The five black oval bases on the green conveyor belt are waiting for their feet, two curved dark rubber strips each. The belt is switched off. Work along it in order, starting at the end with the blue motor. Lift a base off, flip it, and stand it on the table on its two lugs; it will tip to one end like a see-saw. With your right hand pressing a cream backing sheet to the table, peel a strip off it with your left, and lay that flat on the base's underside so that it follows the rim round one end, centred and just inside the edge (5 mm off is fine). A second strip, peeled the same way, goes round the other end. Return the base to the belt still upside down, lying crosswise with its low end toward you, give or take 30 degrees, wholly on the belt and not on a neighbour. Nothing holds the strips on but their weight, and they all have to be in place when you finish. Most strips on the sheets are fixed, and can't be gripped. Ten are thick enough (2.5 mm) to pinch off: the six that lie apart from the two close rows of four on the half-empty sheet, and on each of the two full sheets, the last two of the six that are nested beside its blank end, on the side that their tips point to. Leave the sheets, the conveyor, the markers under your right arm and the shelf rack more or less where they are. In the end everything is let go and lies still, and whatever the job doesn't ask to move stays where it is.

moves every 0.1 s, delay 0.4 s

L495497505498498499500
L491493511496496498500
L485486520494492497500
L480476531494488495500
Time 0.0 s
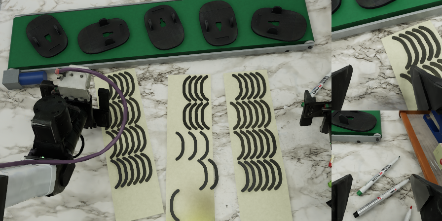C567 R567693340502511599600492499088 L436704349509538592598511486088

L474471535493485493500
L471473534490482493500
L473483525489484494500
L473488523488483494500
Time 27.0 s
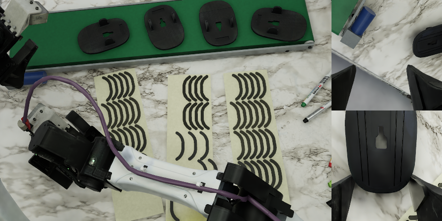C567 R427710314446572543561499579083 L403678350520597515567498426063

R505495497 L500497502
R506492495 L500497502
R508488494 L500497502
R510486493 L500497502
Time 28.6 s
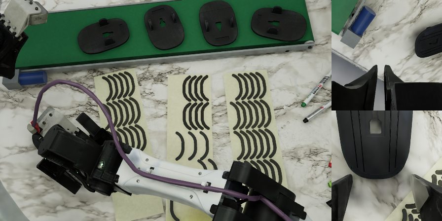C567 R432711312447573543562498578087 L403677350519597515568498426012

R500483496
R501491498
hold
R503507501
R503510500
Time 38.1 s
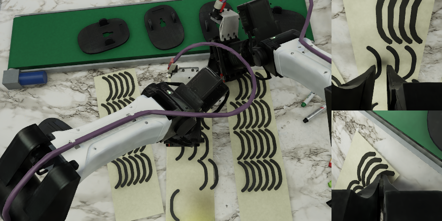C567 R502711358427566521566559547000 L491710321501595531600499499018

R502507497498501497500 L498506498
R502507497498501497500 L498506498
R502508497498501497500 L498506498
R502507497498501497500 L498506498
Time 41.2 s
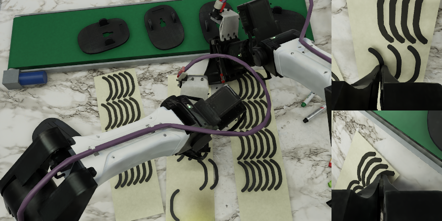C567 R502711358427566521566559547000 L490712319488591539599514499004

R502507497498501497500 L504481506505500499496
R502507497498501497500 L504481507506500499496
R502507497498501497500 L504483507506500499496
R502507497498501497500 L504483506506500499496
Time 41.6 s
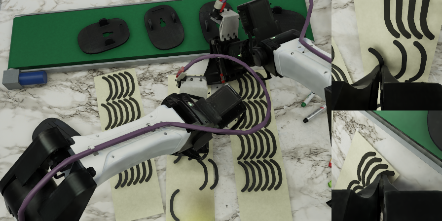C567 R502711358427566521566559547000 L489711318485592537599517499004

R502507497498501497500 L504484507505500499496
R502507497498501497500 L503486505504500498496
R502508497498501497500 L502489503503500498496
R502507497498501497500 L501492501
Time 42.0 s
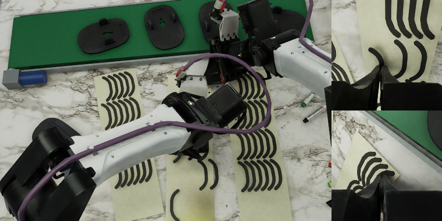C567 R502711358427566521566559547000 L489710319484591538599517499004

R502507497498501497500 L500494500
R502507497498501497500 L500498500
R502507497498501497500
R502507497498501497500 L499502499
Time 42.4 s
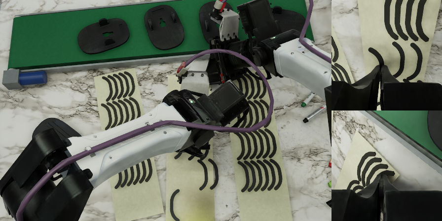C567 R502711358427566521566559547000 L490707320485590541599516500004

R502507497498501497500 L500502499
R502508497498501497500 L499502499
R503508497498501497500 L499502499
R502507497498501497500 L499502499
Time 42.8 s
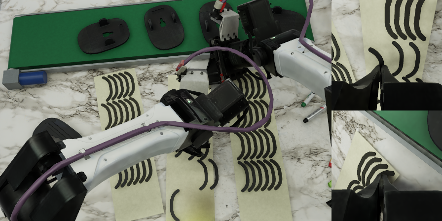C567 R502711358427566521566559547000 L490706320486590542599515500004

R502507497498501497500 L499502499
R502507497498501497500 L499502499
R502507497498501497500 L500502499
R502507497498501497500 L500493499499502501496
R502507497498501497500 L500483499499504502496
R502507497498501497500 L491473498498508503496
R503507497498501497500 L484463499498513503496
R502507497498501497500 L470467496498517504496
R502507497498501497500 L461474493497519505496
R503507497498501497500 L452488491496519506496
R502507497498501497500 L450500489494519508496
R502507497498501497500 L453505490494520507496
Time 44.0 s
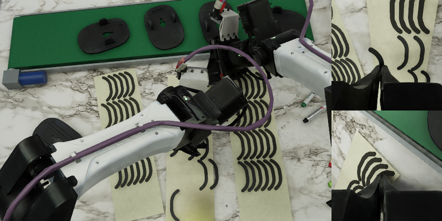C567 R502711358427566521566559547000 L488700319486590542598518494004

R502507497498501497500 L457504493496520505496
R502507497498501497500 L471503497498517502496
R502507496498501497500 L472502499499517502496
R502507497498501497500 L472504499498518502496
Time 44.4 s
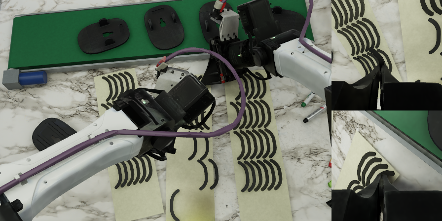C567 R502711358427566521566559547000 L473694316487590542595524479004

R502507497498501497500 L463507497497519503496
R502507496498501497500 L471506498498516502496
R502507496498501497500 L472507499499517501496
R502506497498501497500 L472510500499518501496
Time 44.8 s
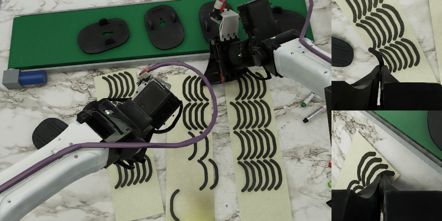C567 R502711358427566521566559547000 L460694313488591541590527465004

R502507496498501497500 L467513499498518502496
R502507496498501497500 L476510501499515501496
R502506497498501497500 L486512505500514500496
R502506496498501497500 L493516508500512499496
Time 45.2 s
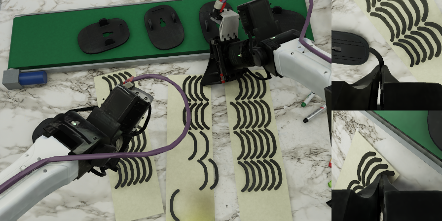C567 R502711358427566521566559547000 L448695311490591540584530454004

R502507496498501497500 L492520508500509499496
R502506497498501497500 L493518508500508499496
R502506497498501497500 L497513509501507498496
R502507497498501497500 L501511510502506497496
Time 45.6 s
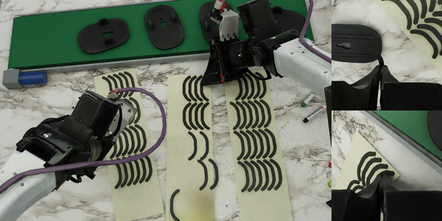C567 R502711358427566521566559547000 L439698309491591539578531445004

R502506497498501497500 L503510510502504497496
R502506497498501497500 L503511509502503497496
R502506497498501497500 L503512509501502497496
R501506497498501497500 L502514508501502497496
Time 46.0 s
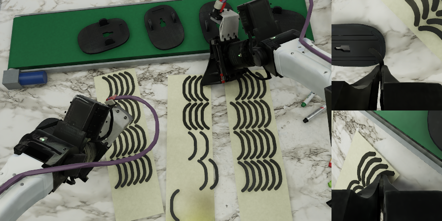C567 R502711358427566521566559547000 L435703309491592538574532441004

R501506498498501497500 L502513508500502497496
R501506498498501497500 L502512506500502498496
R501506498498501497500 L503509506500502498496
R501506498498501497500 L504508505500502498496
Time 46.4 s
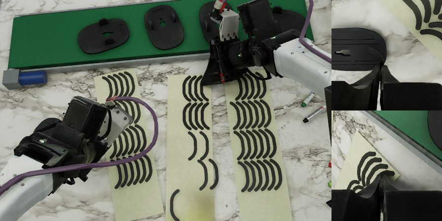C567 R502711358427566521566559547000 L435704310492591540574533441004

R501506498498501497500 L504507505499502498496
R501506498498501497500 L503507504499502498496
R501506498498501497500 L503507503
R501506498498501497500 L502504502
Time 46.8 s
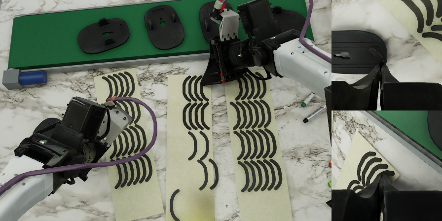C567 R502711358427566521566559547000 L434706311492591541574533441004

R501506498498501497500 L502502502
R502506498498501497500
R502506498498501497500
R501506498498501497500
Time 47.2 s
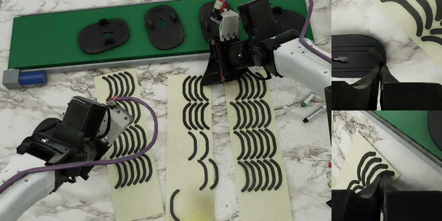C567 R502711358427566521566559547000 L435707311494591540573531440004

R501506498498501497500
R501506498498501497500
R501506498498501497500 L497502499500499500496
R501506498498501497500 L495504498501498499496
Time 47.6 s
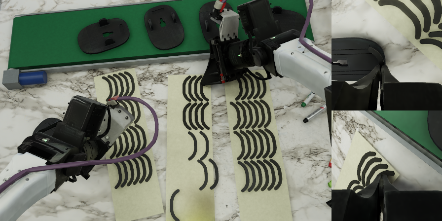C567 R502711358427566521566559547000 L435707312495591540573531439004

R501506498498501497500 L496504498
R501506498498501497500 L497504499
R501506498498501497500 L499502502
R501506498498501497500 L500503504
R501506498498501497500 L499504503
R501506498498501497500 L500504502
R501506498498501497500 L500504502
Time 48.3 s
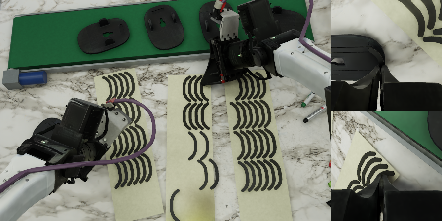C567 R502711358427566520566559547000 L434709311494592539574530440004

R501506498498501497500 L500503501
R501506498498501497500 L500502501
R501506498498501497500
R501506498498501497500
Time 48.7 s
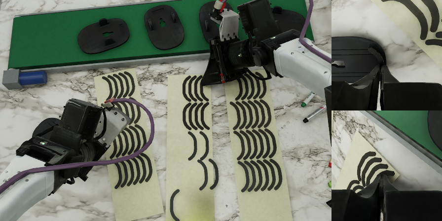C567 R502711358427566520566559547000 L433710312495591540575531441004

R502506498498501497500
R501506498498501497500
R501506498498501497500
R501506498498501497500
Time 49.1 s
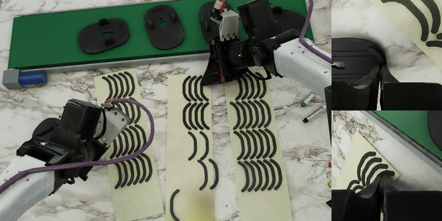C567 R502711358427566520566559547000 L433711312495591541575531441004

R501506498498501497500
R501506498498501497500
R501506498498501497500
R502506498498501497500
R501506498498501497500
R501506498498501497500 L500500500500499500514
R501506498498501497500 L500500500500499500506
R502506498498501497500
R501506498498501497500 L500499500501499500495
R501506498498501497500 L501496502502500500500
R501506498498501497500 L501493503503500499500
